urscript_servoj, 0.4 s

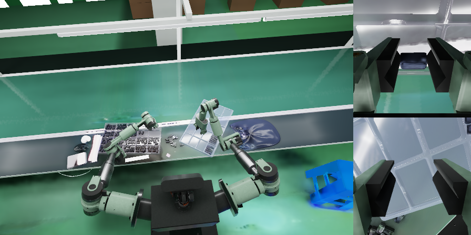R joints 155 -92 -89 -76 9 134 78, 514 -193 127, 8 -1 -100, -82 -56 -6, 37. L joints 24 83 -38 -66 -44 89 127, 642 183 44, 30 -3 -95, 11 99 0, 25. Camera -186 23 1361, 56 -3 -83, -10 -100 -3
servoj([2.7100, -1.6026, -1.5517, -1.3291, 0.1625, 2.3354, 1.3685]) # right
rq_move(131) # right
servoj([0.4202, 1.4563, -0.6646, -1.1541, -0.7600, 1.5572, 2.2156]) # left
rq_move(170) # left

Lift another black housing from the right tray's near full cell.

servoj([2.4907, -1.5114, -1.5996, -1.6179, 0.2161, 2.4325, 1.2527]) # right
rq_move(128) # right
rq_move(185) # left
